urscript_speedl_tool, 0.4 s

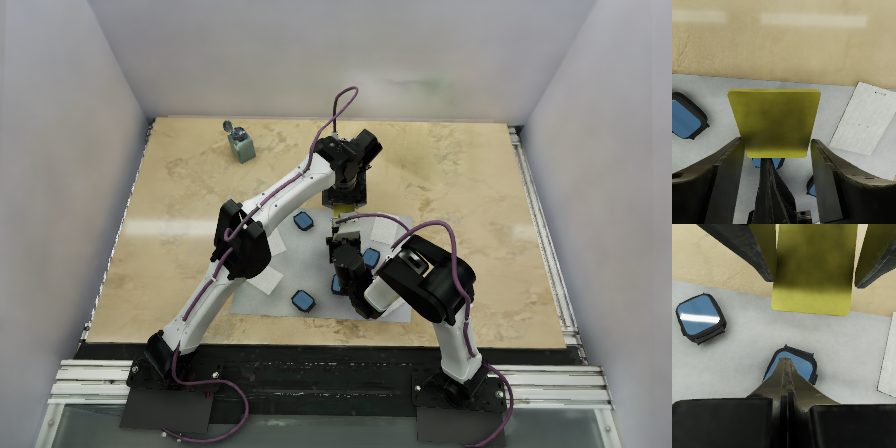R 25 930 513, -15 22 96, 99 0 15, 0. L 37 878 572, 4 92 39, 100 -4 0, 53. Camera 966, 2 86 50, 100 -2 0

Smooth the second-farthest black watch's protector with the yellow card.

speedl(in_tool([0.017, 0.002, 0.003, 0.00, 0.05, 0.04]), a=5) # right
rq_move(255) # right
speedl(in_tool([0.000, 0.000, 0.000, 0.00, 0.00, 0.00]), a=5) # left
rq_move(218) # left
